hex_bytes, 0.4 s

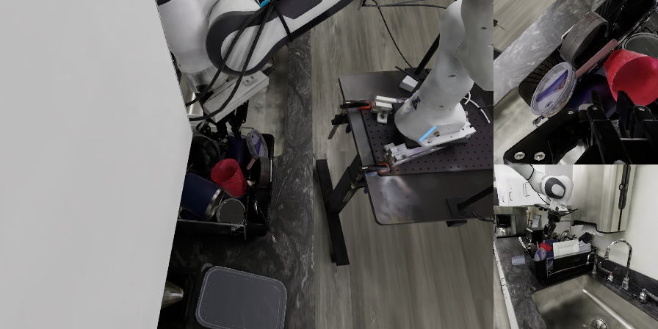R -34 666 410, 26 93 -25, -76 4 -65, 22. Camera 926, 0 89 46, 100 0 0

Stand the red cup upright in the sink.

80F8218207FF7FA7F8BDC
